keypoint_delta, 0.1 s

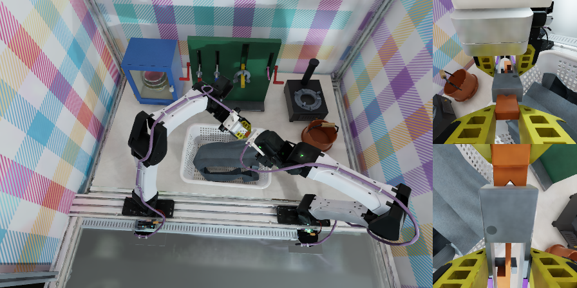R 181 759 375, -11 78 61, 60 -44 67, 34. L 111 727 421, 77 43 -47, -63 43 -64, 20. Camera 944, 0 89 46, 100 0 0

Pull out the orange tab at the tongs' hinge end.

R501501500522487520481517476 L486497505513488511488505485
